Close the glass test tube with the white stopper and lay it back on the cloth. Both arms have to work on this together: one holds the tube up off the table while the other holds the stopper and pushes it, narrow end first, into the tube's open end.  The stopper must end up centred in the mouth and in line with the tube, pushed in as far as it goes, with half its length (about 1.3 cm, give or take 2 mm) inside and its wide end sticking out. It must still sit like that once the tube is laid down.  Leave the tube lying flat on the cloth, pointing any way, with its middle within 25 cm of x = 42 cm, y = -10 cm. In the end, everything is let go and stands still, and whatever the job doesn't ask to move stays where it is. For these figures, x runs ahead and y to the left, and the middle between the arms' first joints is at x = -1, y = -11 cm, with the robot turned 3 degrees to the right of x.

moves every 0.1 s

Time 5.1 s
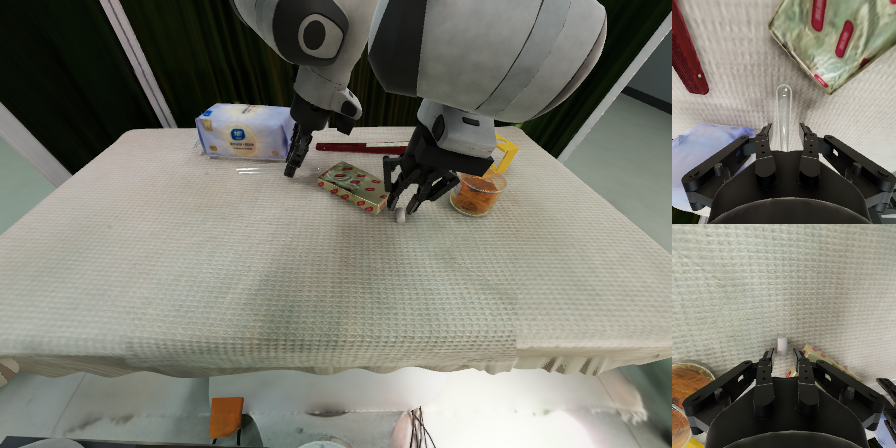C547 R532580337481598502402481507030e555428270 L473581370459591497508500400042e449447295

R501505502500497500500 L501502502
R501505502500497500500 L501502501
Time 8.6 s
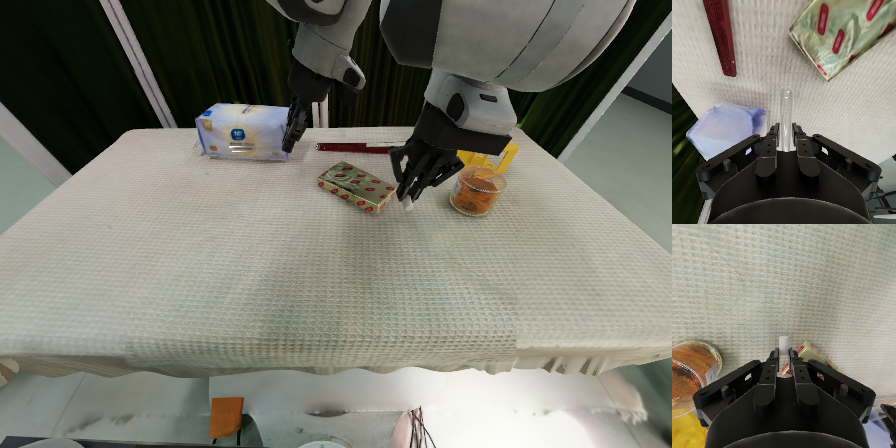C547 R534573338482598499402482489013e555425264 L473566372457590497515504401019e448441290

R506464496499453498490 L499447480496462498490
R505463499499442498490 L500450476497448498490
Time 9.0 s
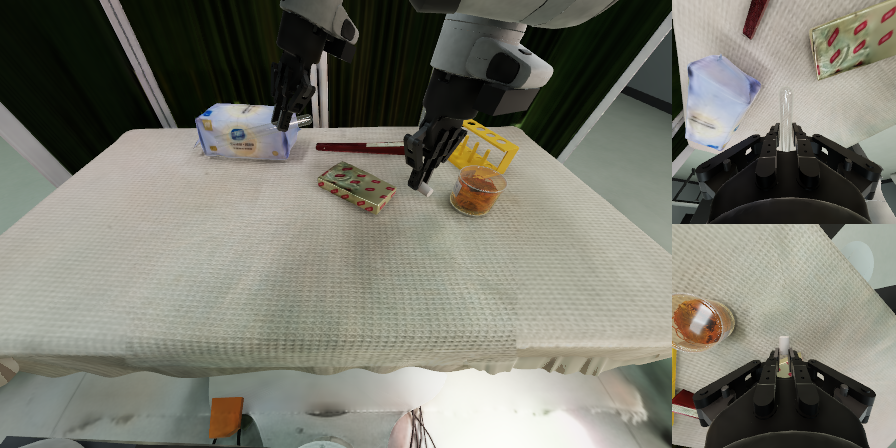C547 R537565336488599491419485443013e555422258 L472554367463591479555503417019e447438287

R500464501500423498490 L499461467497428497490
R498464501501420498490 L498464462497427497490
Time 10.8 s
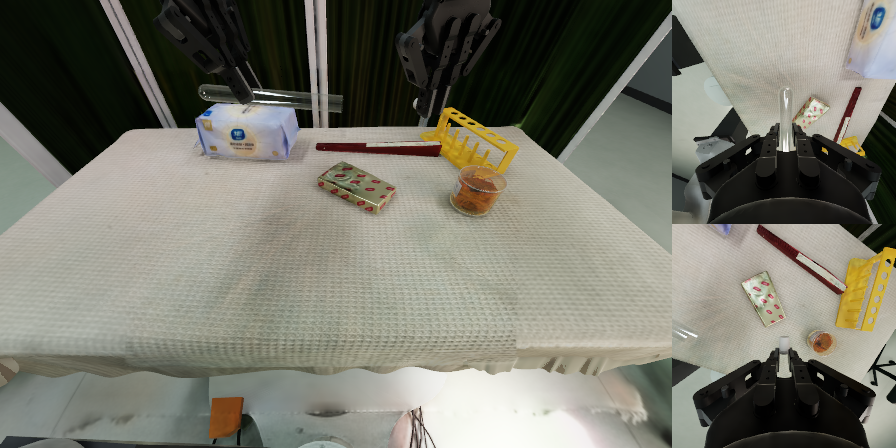C547 R533534337506600506590492544013e552417229 L472529336540591493514501599019e434417234

R470480492498434506490 L516493490502482497490
R470483491497439506490 L512494491502489497490
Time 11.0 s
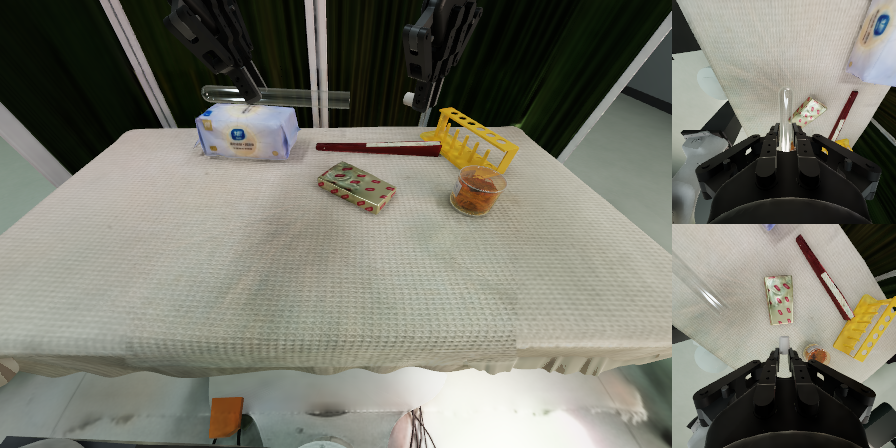C547 R530532336502600507569493572013e553417228 L474529335540592498504501600019e434417231

R470485492496444505490 L510495493502493497490
R471488494496453505490 L507495495501496497490
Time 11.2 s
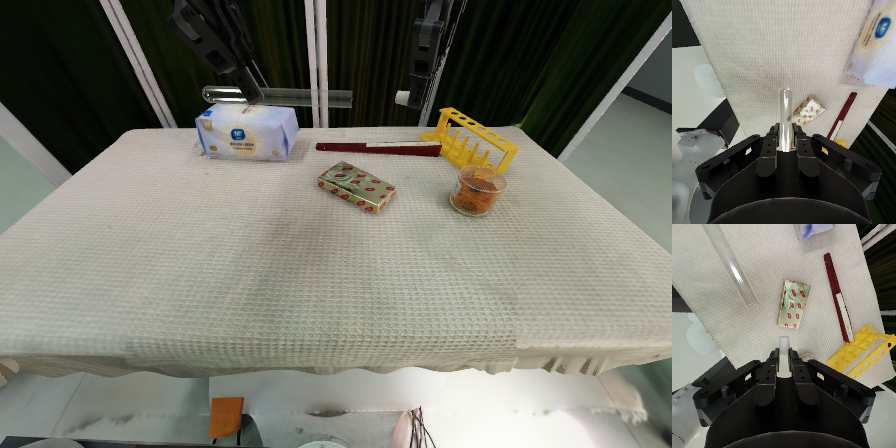C547 R527530335499600506539495592013e555417227 L475528335540592499501500600019e434417230

R472490496496460504490 L507495495501497497490
R474492497496469504490 L506495495501498497490
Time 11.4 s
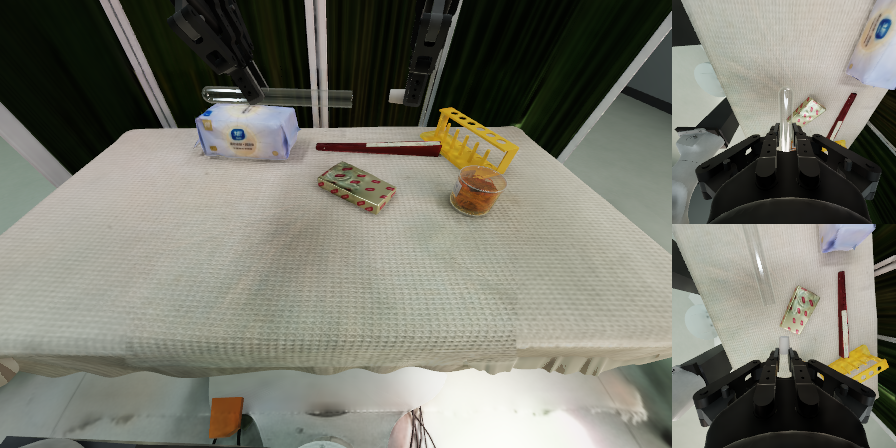C547 R525529335499600505519495598013e555417227 L475528335540592500500501600019e434417230

R476494498496475504490 L506495495501498497490
R478496499496483504490 L506495495502499497490
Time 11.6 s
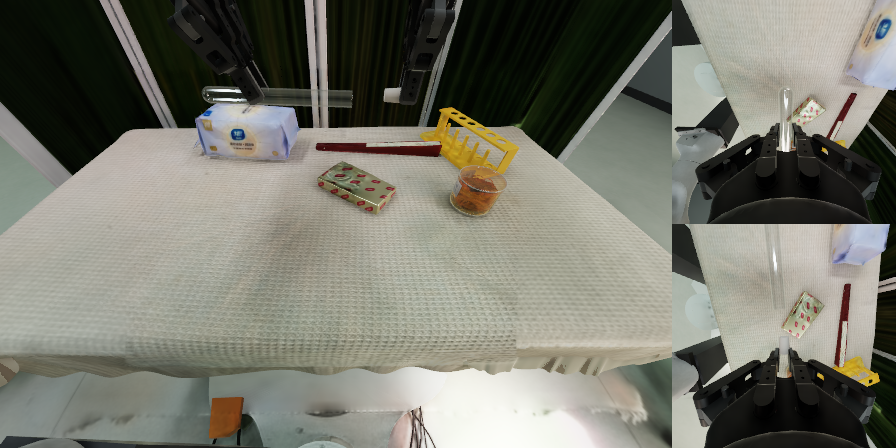C547 R523528334498600504507496600013e556417227 L475528335540591500499501600019e434417230

R480497500496488504490 L506495495502499497490
R482498500496492504490 L505496495502499497490
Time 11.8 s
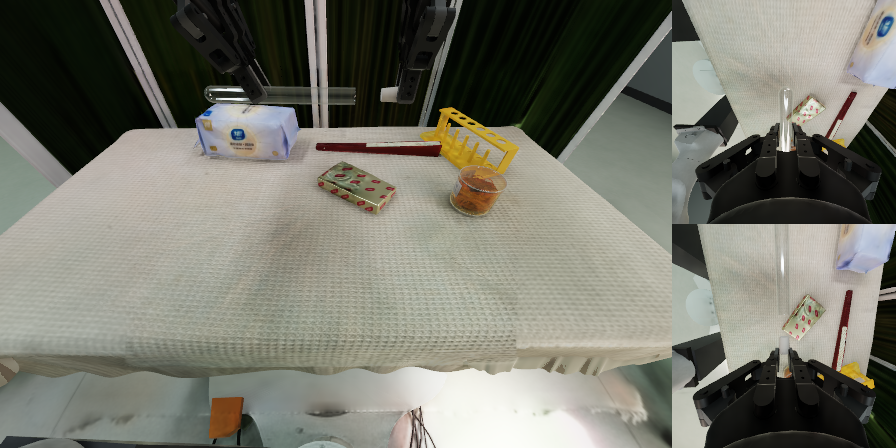C547 R522528334498600504502496600013e556417227 L476528334542591500498500600019e434417229

R484498501496495504490 L503497496
R485499501496497504490 L500498498
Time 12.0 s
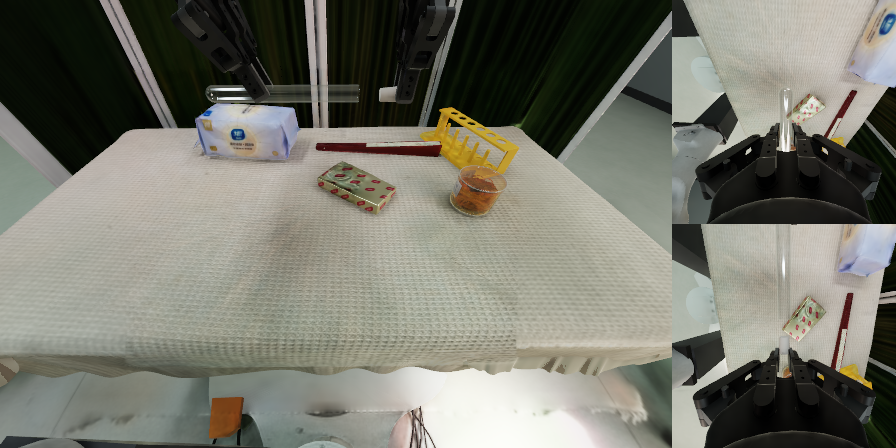C547 R522528334498600504500496600013e556417227 L477527333543590501497500600019e434418227

R486499501496498504490
R486499501496499504490
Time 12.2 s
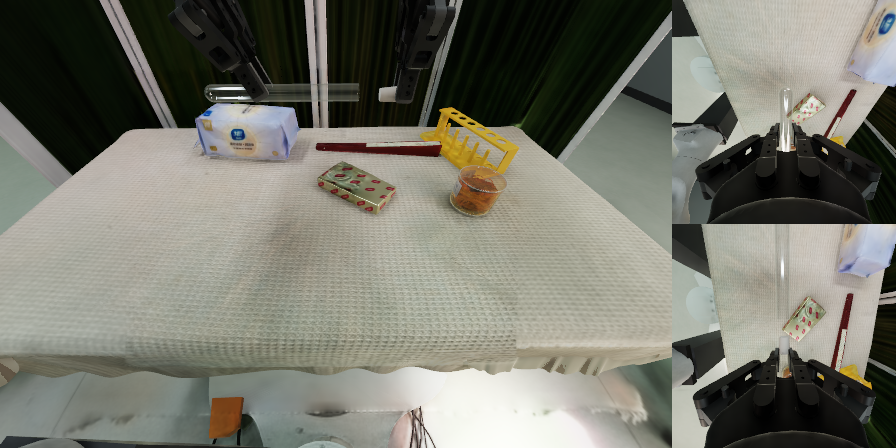C547 R522528334498600504499496600013e556417227 L477527333543590502498499600019e434418226

R486499501496499504490 L499501502
R488499502496499504490 L499502502
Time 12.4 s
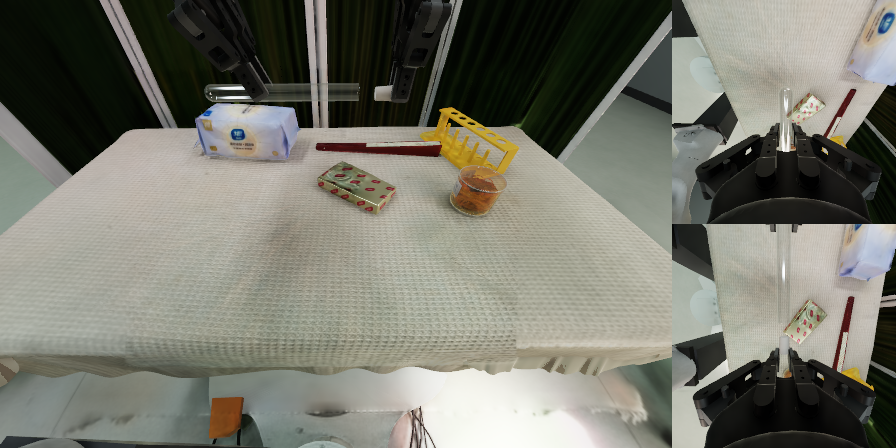C547 R520528333496600503499497600013e556417227 L477527333543590502498499600019e434418226

R492500503497499502490 L499502502
R496501503 L499502502
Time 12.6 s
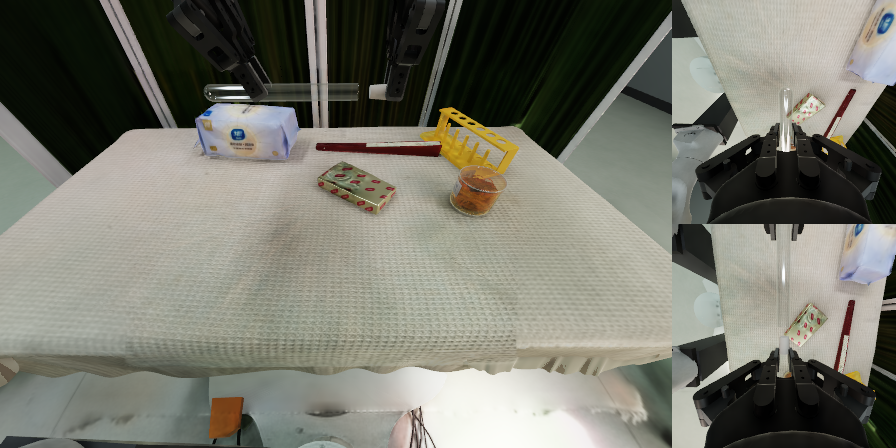C547 R518527334495600500498499600013e556417229 L476527333543590502498498600019e434418226

R499502502 L500501501
hold
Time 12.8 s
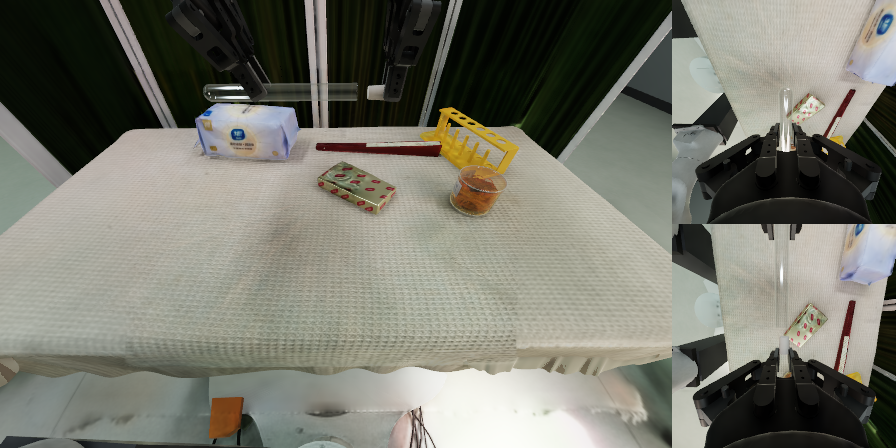C547 R518528335495600500498500600013e555417231 L476527333543590502498498600019e434418226

L501501501
R501498498 L501501501
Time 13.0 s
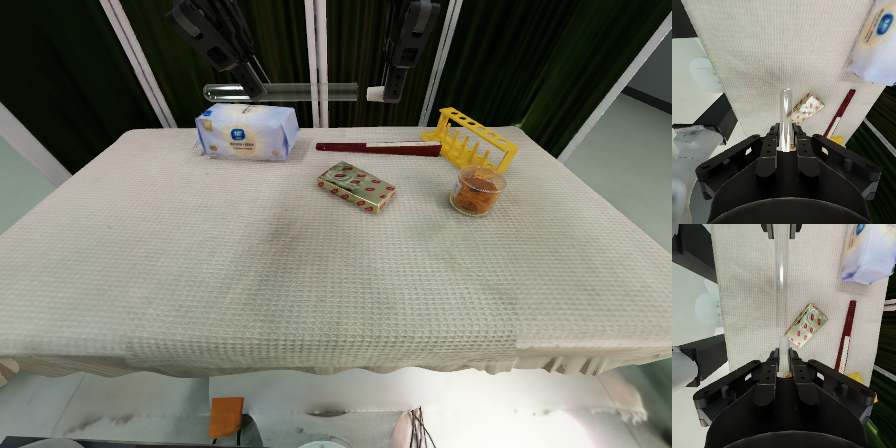C547 R518528335495600499498500600013e555417231 L476527333543590502498498600019e434418226

R501498498 L501501501
R501498498 L501501501
R501498498 L501501501
R501498498
R501498498
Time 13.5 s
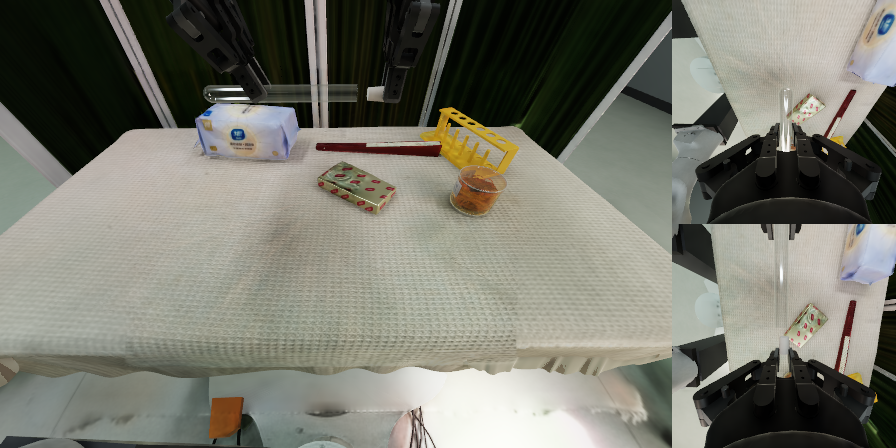C547 R518528335495600499498500600013e555417231 L476527333543590502498499600019e434418227

R501498498
R501498498
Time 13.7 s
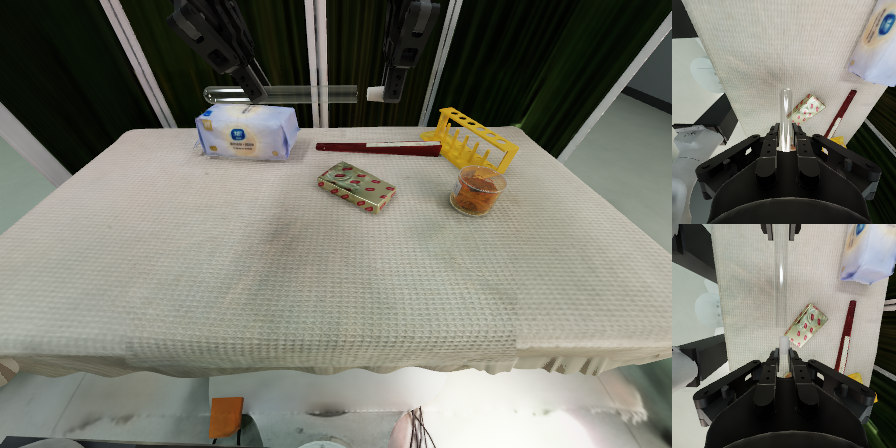C547 R518528335495600499498500600013e555417231 L476527333543590502498499600019e434418227

R501498498 L501499502
R501498498 L501499502
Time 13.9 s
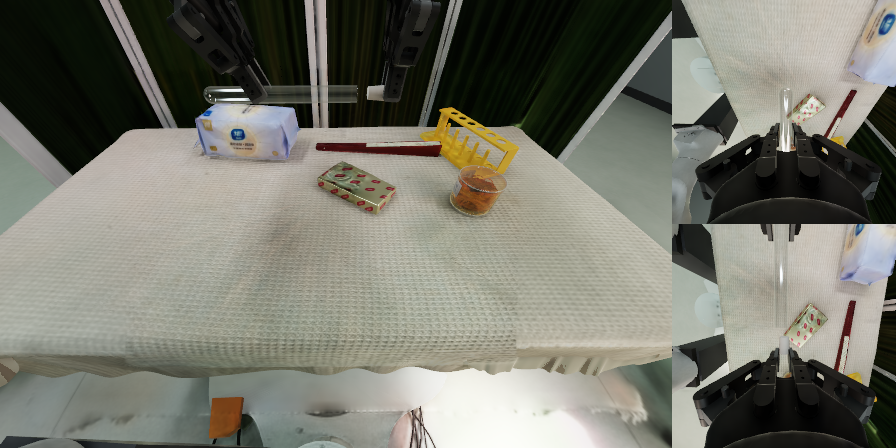C547 R518528335495600500498500600013e555417231 L476527333543590502498499600019e434418227

R501499498 L501499502
R501500498
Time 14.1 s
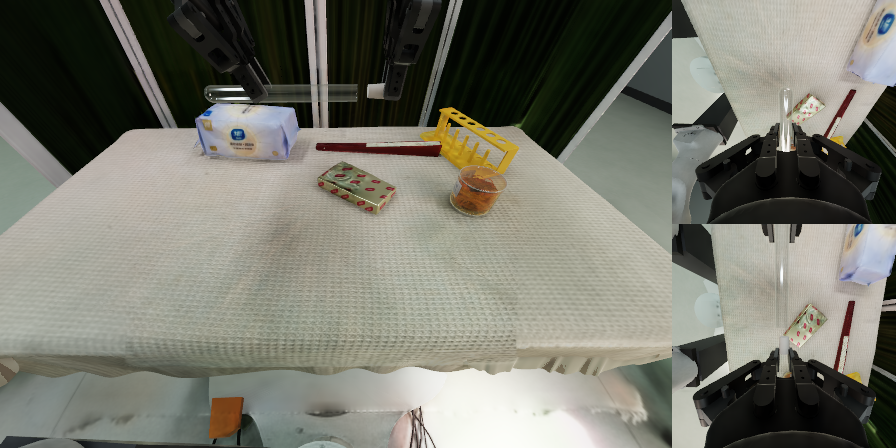C547 R518527335495600500498500600013e555417230 L476527333543590502498499600019e434418227

R501501498
R501502498
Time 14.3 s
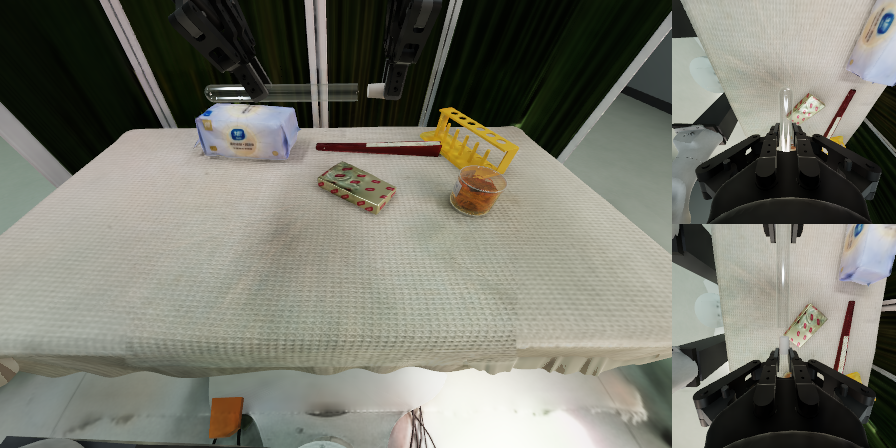C547 R518527335495600500498500600013e555417230 L476527334543590502498499600019e434418227

R501502498
hold
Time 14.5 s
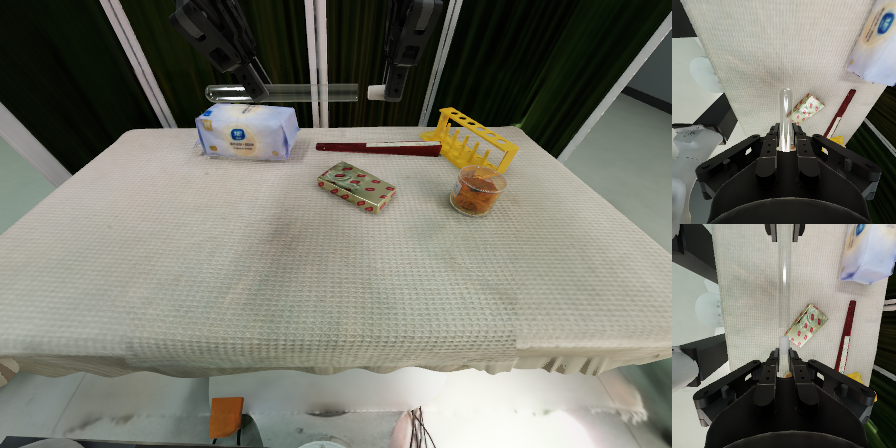C547 R518528334495600500498500600013e555417230 L476527334543590502498499600019e434418227

hold
hold
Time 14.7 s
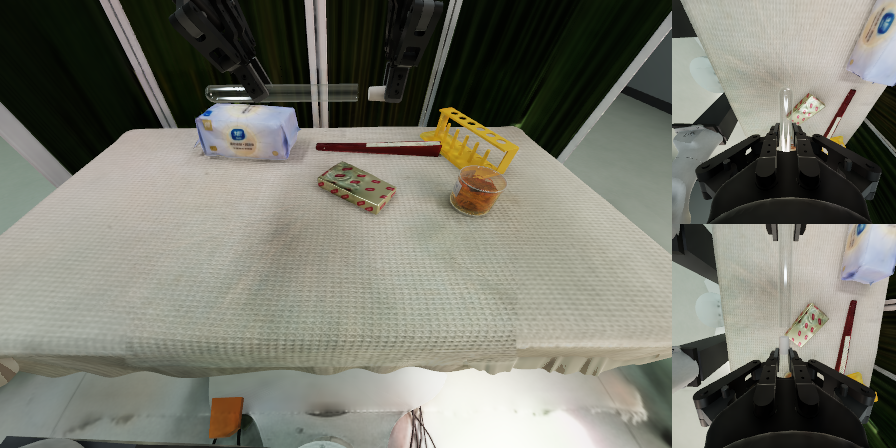C547 R518528334495600500498500600013e556417230 L476527334543590502498499600019e434418227

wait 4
R498500501
R496499501
R495499501
R493499501
R492499501
R490499501
R490499501
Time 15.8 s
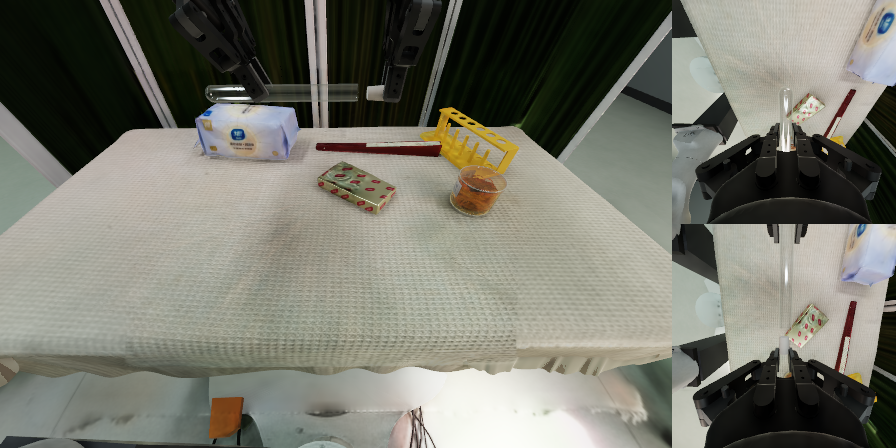C547 R518528334495600500498500600013e556417230 L476527334543590502498499600019e434418227

R490499502
R492499502
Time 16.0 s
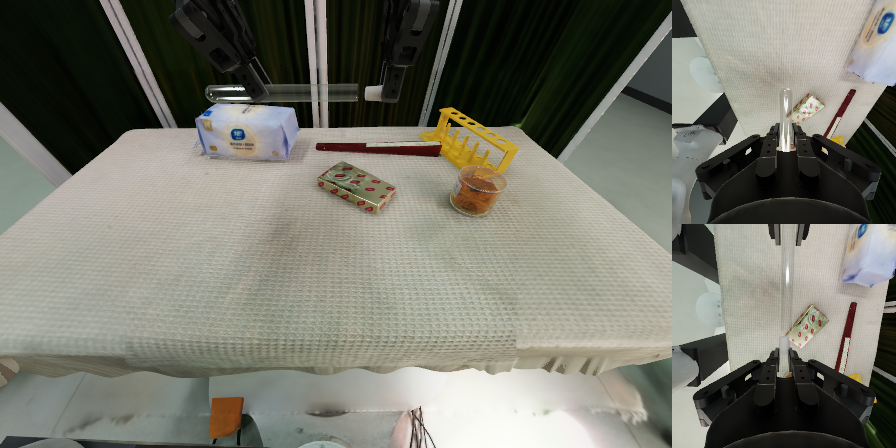C547 R517528333495600500497500600013e555417230 L476527334543590502498499600019e434418227

R493499502
R493499503
R493499503
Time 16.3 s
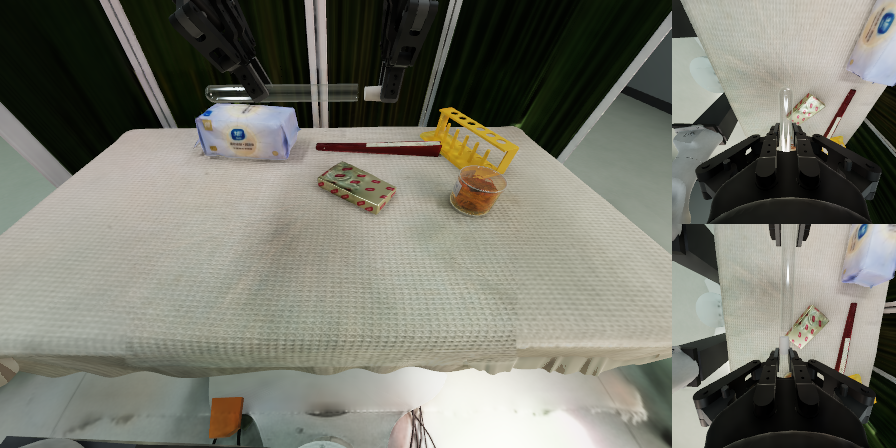C547 R517528333495600500497500600013e555417230 L476527334543590502498499600019e434418227

R494499503
R495499503
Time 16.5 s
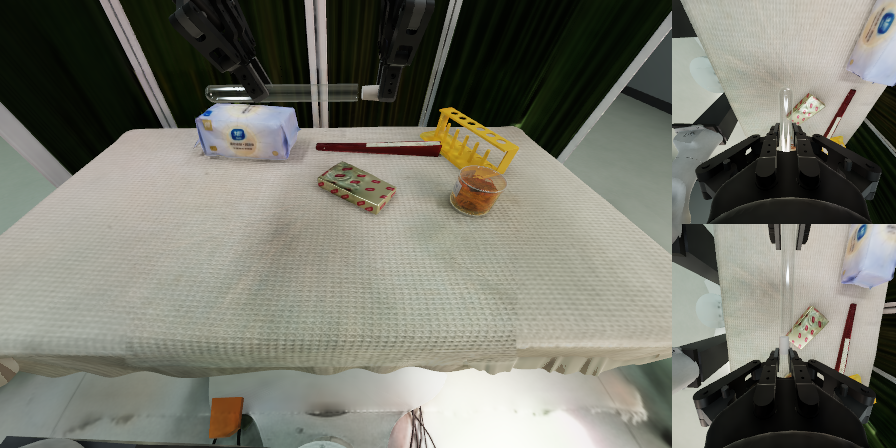C547 R516527333495600500497500600013e555417230 L476527334543590502498499600019e434418227

R497500503
R499501503
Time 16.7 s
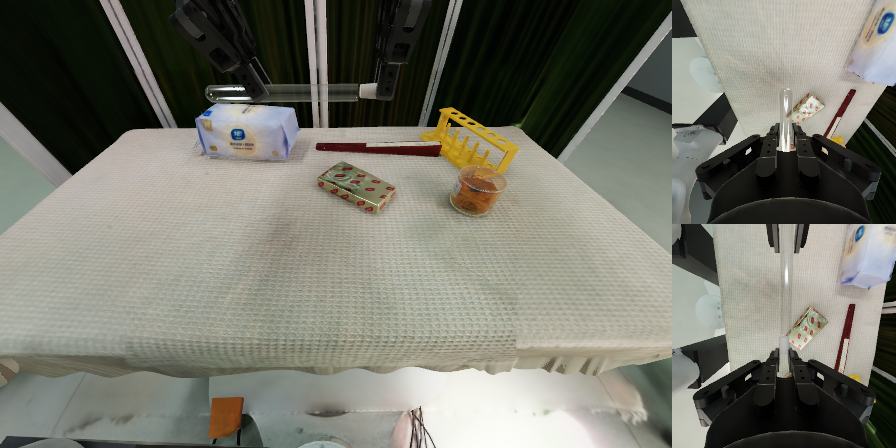C547 R515527334495600500498500600013e555417230 L476527334543590502498499600019e434418227

R500502502
R500502502
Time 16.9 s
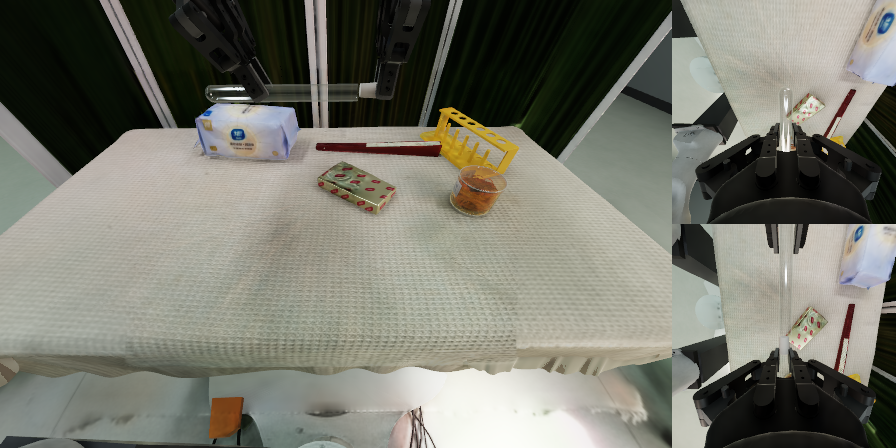C547 R515527334495600500498500600013e555417230 L476527334543590502498499600019e434418227

R500502502
R500502502
R500502502
R500502502
R500502502
R500502502
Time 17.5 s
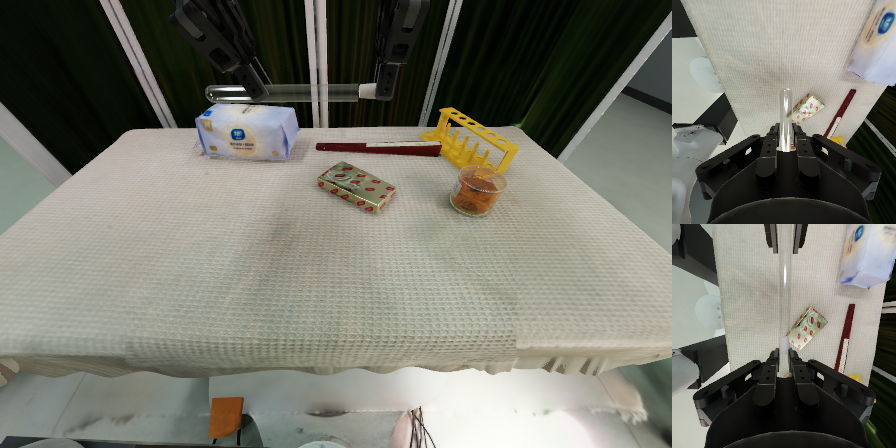C547 R515527334495600500498500600013e555417230 L476527334543590502498499600019e434418227

hold
hold
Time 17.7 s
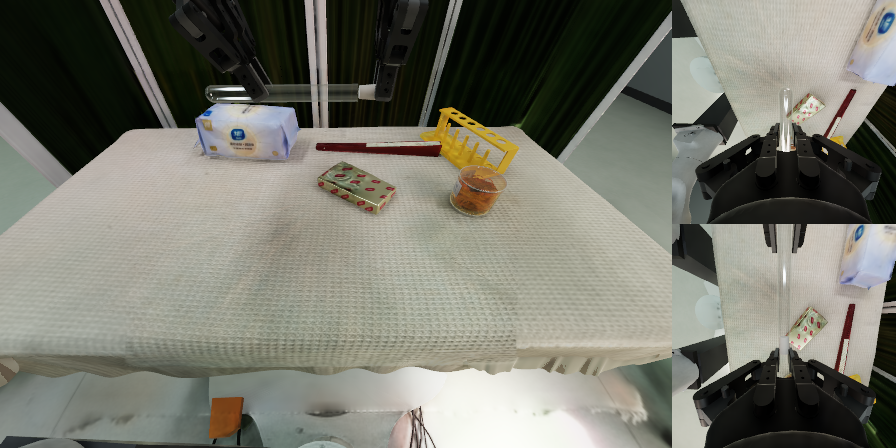C547 R515528334495600500498500600013e555417231 L476527334543590502498499600019e434418227

hold
hold
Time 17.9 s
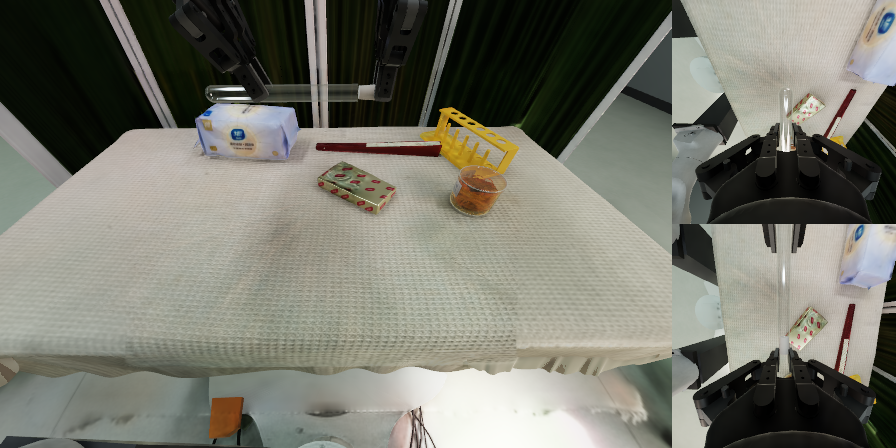C547 R515528334495600500498500600013e555417231 L476527334543590502498499600019e434418227

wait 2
R500500499
R499500499
R498500499
R496500499
R495500499
R494500499
R487500499 L502500499
R482500499 L505500499
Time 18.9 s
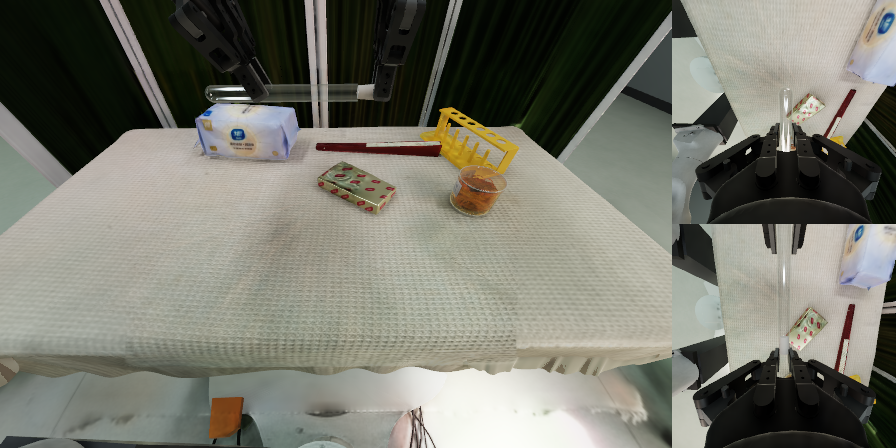C547 R514528334495600500498500600013e555417231 L476527334543590502498499600019e434418227

R477500499 L511500499
R474501500 L517500499
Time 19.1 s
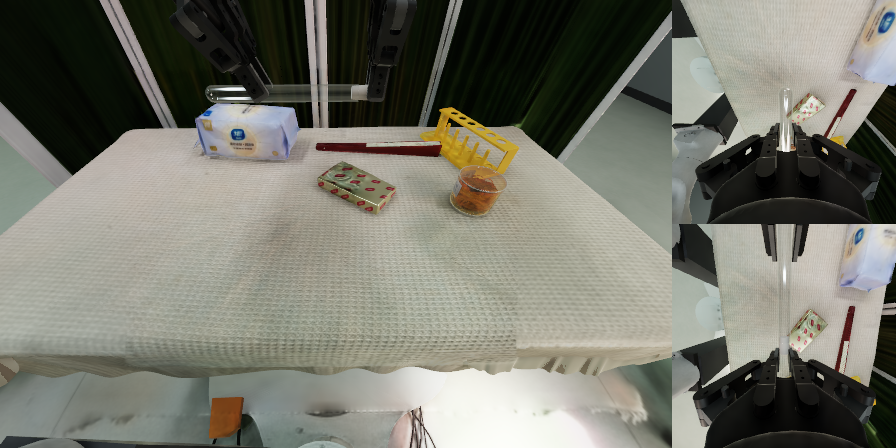C547 R512528334495600500499500600013e554417231 L477527334543590502499499600019e434418227

R474500500 L521499500
R473500501 L524500500
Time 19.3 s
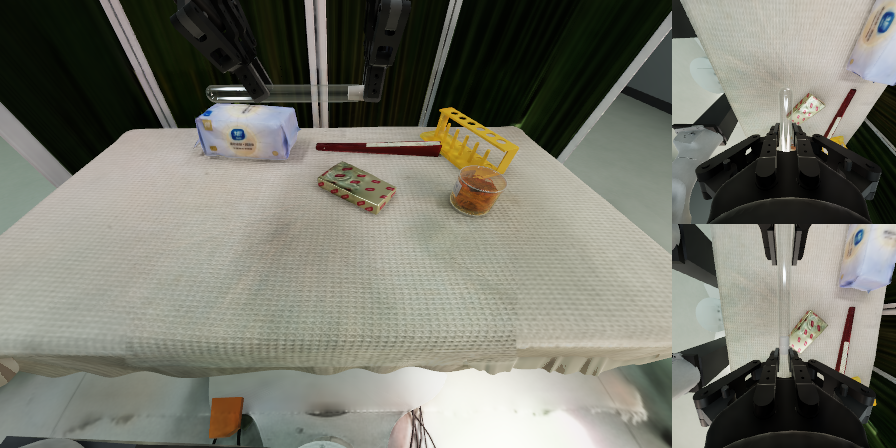C547 R512528334495600500499500600013e554417232 L477527334543590502499499600019e434418227

R474500500 L525499500
R474500500 L525499499
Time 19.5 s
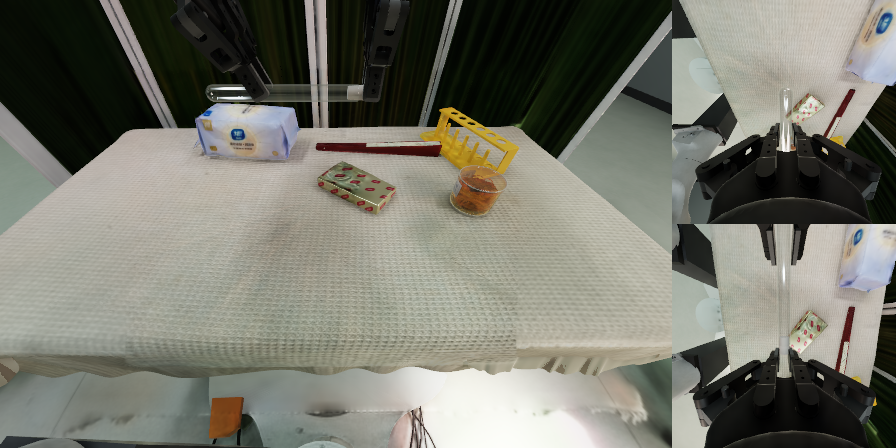C547 R511528334495600500500500600013e554417232 L476527334543590502498498600019e435418227

R475500499 L525499498
R475500499 L525499498
R480499499 L520499498
R484499499 L516499498
R487499499 L513499498
R490499499 L510499498
R493499499 L507499498
R496499499 L504500498
R499499499 L501500498
R501499499 L500500498
L500500498
L500500498
L500500498
L500500498
L500500498
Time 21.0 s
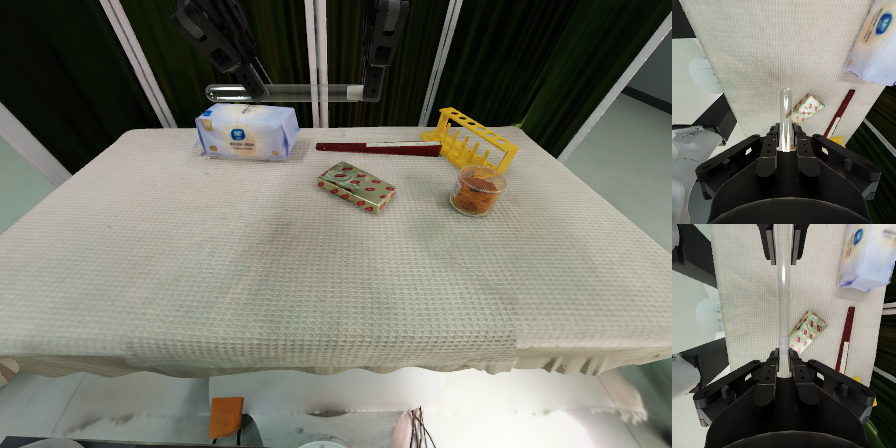C547 R511528334495600500499500600013e554417232 L476527334543590502498498600019e435418227

L500500498
hold
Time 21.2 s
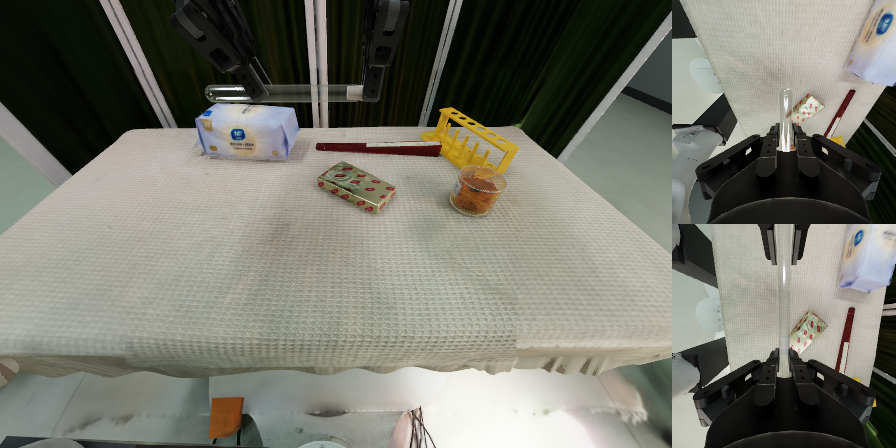C547 R511528334495600500499500600013e554417232 L476527334543590502498499600019e435418227

hold
hold
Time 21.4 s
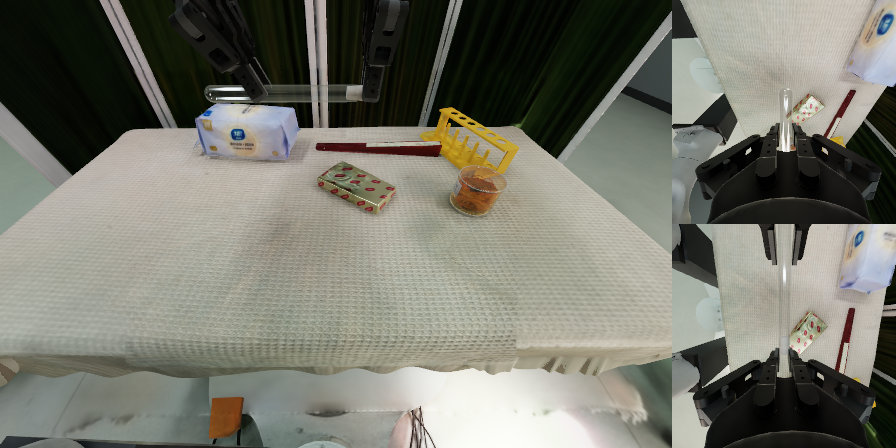C547 R511528334495600500498500600013e554417232 L476527334543590502498499600019e435418227

hold
R502499499
R502499499
hold
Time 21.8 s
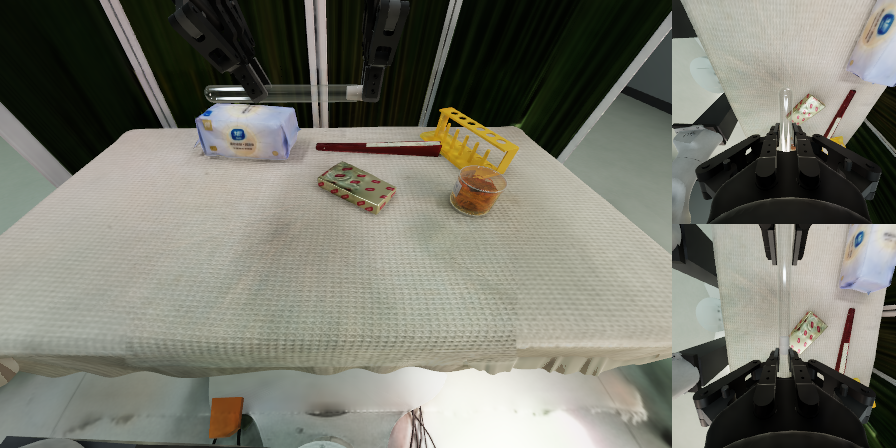C547 R511528334495600500498500600013e554417232 L476527334543590502498499600019e434418227

R501499499501501500532
R501499499501501500532
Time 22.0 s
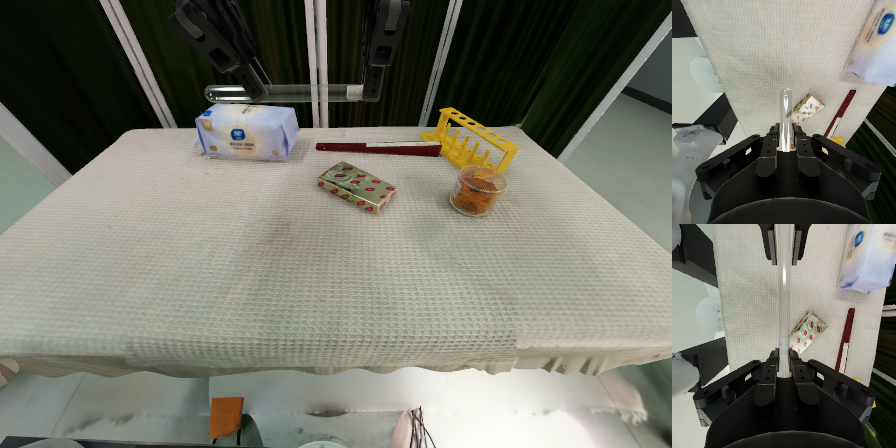C547 R511528334495600500498500600017e554417232 L476527334543590501498499600019e434418227

R501499499501501500532
R501500499501500500523
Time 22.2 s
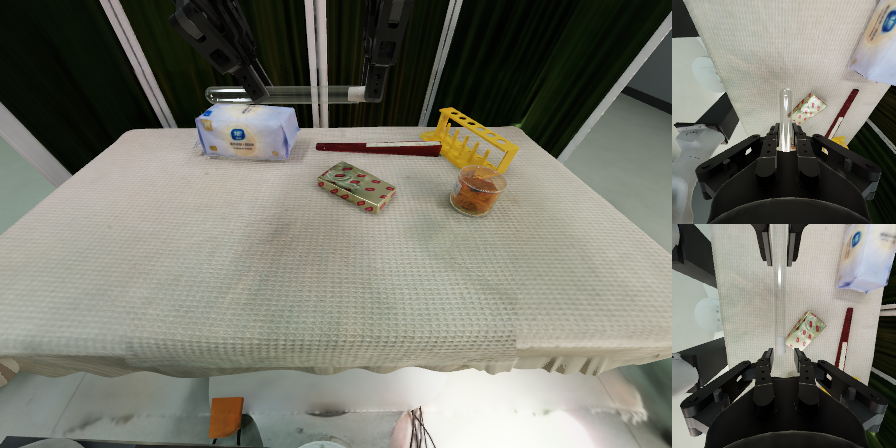C547 R512527335494600501499499600039e554417232 L477527333543590500499500600019e434418227

R510499497500500500512 L499499502
R519497496 L498499503
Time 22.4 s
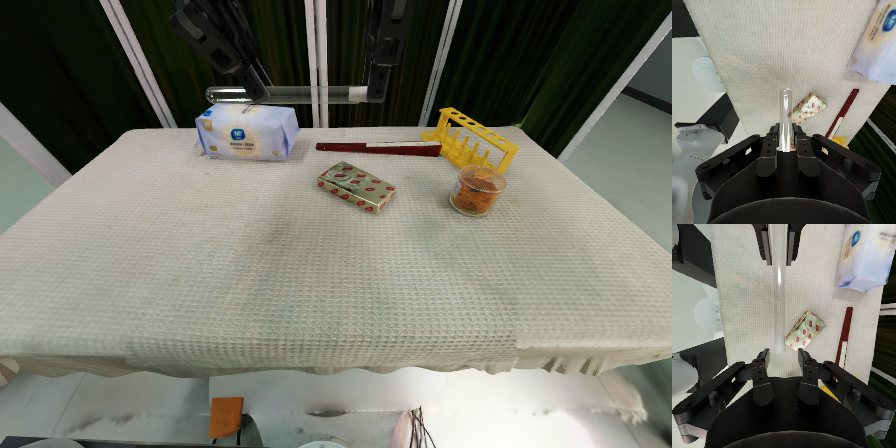C547 R513527335494600501499499600045e555417231 L477527333543590500499500600019e434418227

R535492496 L492508500
R547486496 L486517497
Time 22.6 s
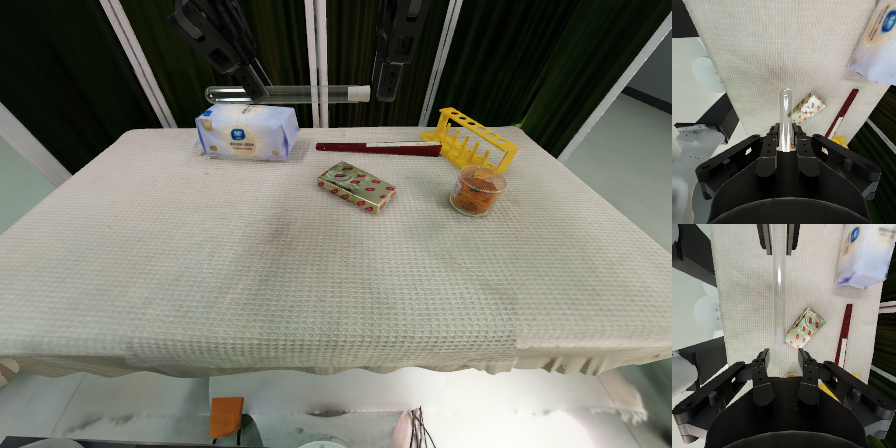C547 R517527335493600501499499600045e556417230 L476528333543590500499500600019e434418227

R554480494 L480536491
R557476491 L476552487
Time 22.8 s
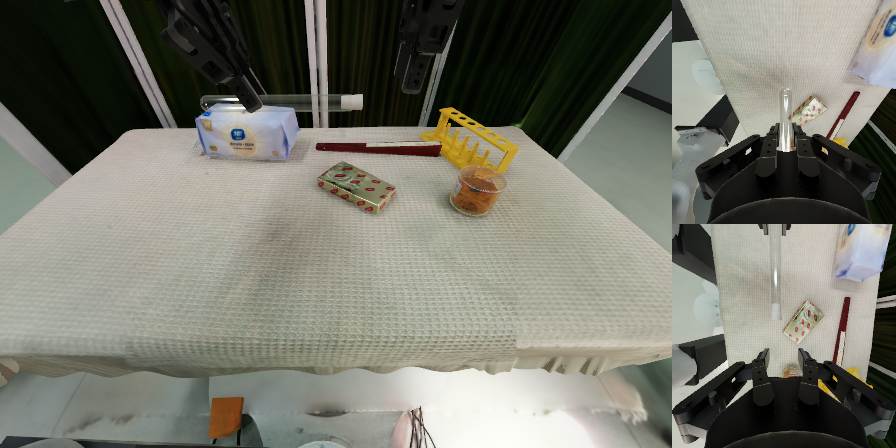C547 R524524335492600502500498600045e558417227 L474531331544590501499499600019e434418228

R553475489 L478567483
R549476488499499497500 L481575482
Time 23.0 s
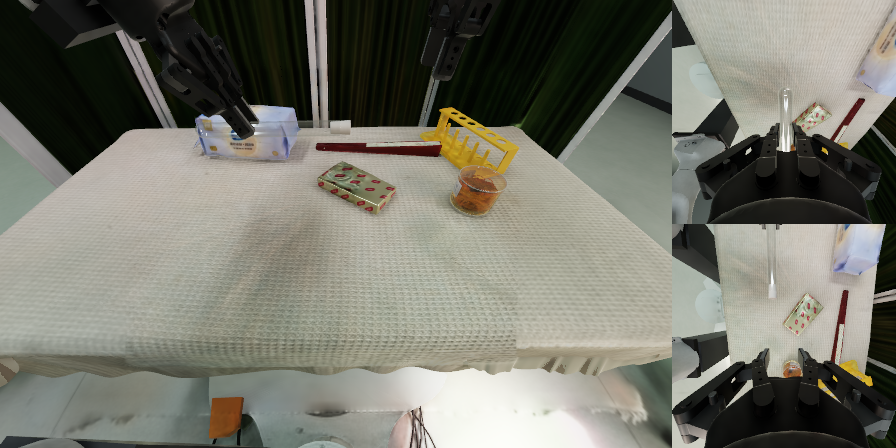C547 R532520335491600502500498600045e560418223 L470540328545590502499498600019e434417230

R537482489499499496500 L487580485
R527487491498499496500 L491582488499500503490
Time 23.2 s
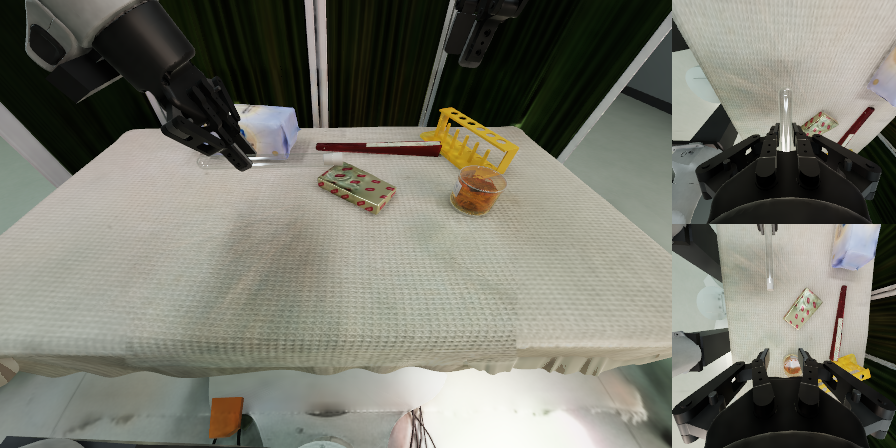C547 R536518334491600502500498600045e561418220 L468547326545589503498498600019e434417233

R517494493498499496500 L494581493498500503490
R511498494498498496500 L495580497498500503490
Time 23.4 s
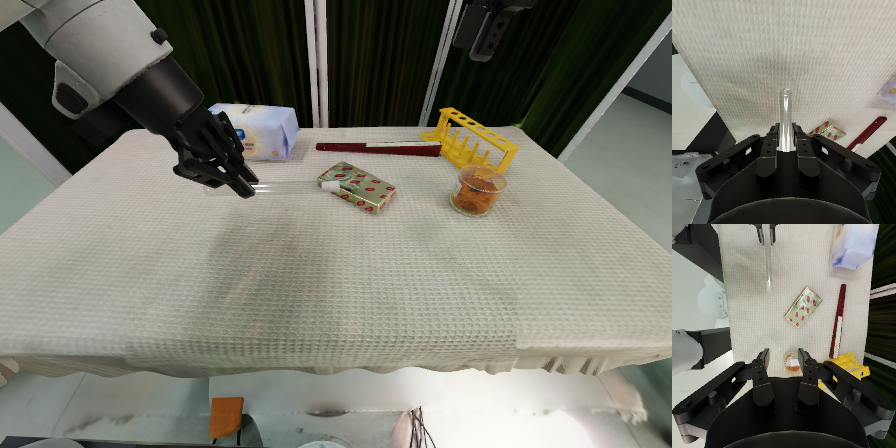C547 R538516333491600502500498600045e561418218 L468558323545589503498497600019e435418242

R509500496498498496500 L497572501498500503490
R509501496498499496500 L499563505498500503490
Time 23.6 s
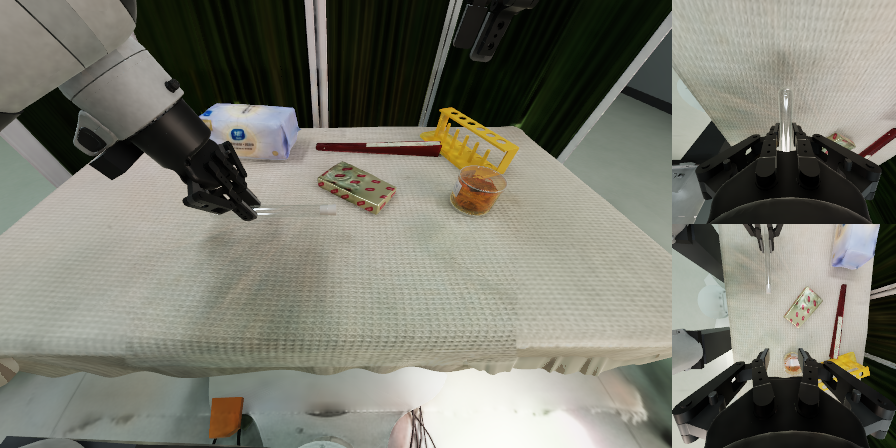C547 R538516333491600502500498600045e561418218 L467568321544590503498498600019e437419252

R509500496498499496500 L501547509
R509500496498499496500 L503534511
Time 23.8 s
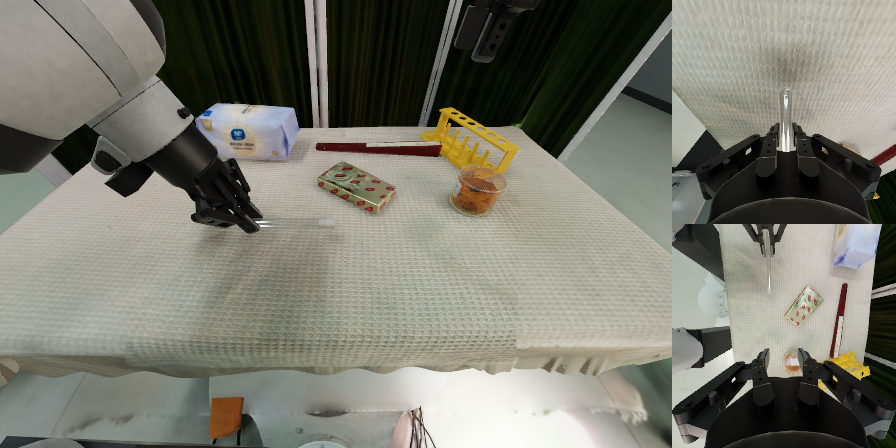C547 R539516333492600502499498600045e561418218 L466576321544590501498499600019e439422262

R507500497498499497500 L503523511
R504499498 L503515509
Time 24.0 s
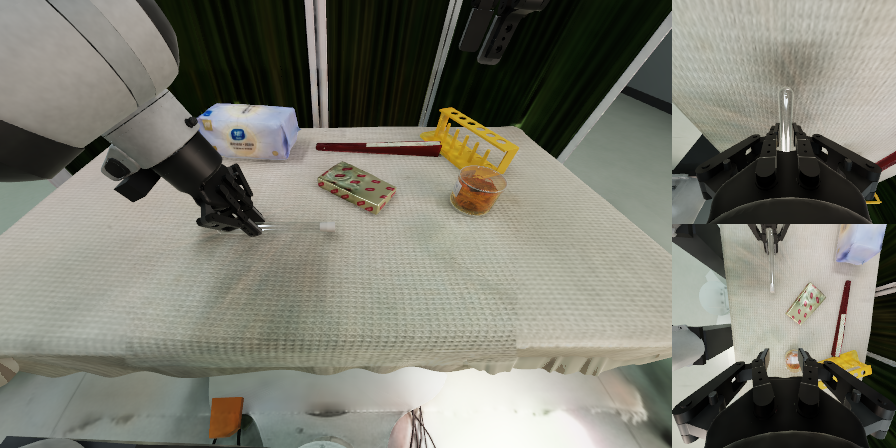C547 R540517332493600501499499600045e561418218 L466578322543590501499500600019e439424265

R502498500 L503511507501500502523
R500498501 L503509506501500502523
